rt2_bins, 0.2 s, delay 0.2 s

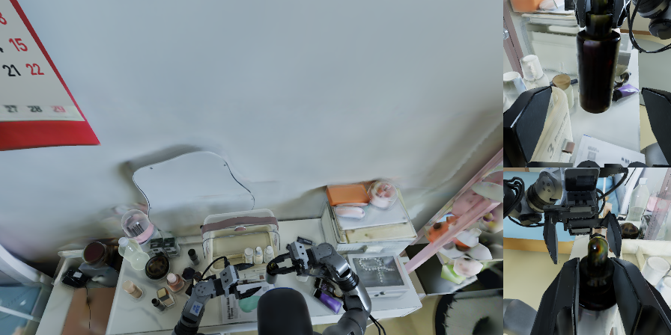R 230 -2 272, -13 98 -17, 99 13 0, 23. L 217 58 235, 24 -96 -15, -97 -24 0, 69. Camera -64 76 1107, 65 -4 -76, -7 -100 -1

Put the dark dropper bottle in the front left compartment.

0 128 128 128 128 128 128 255 131 112 128 128 128 127 67
